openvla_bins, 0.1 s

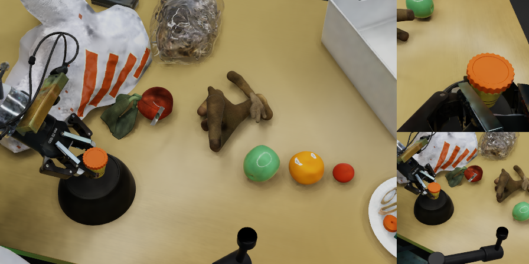R -209 66 1185, 77 53 36, -28 78 -55, 40. Camera 1124, 0 -59 -81

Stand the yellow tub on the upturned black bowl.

126 130 132 127 129 126 1
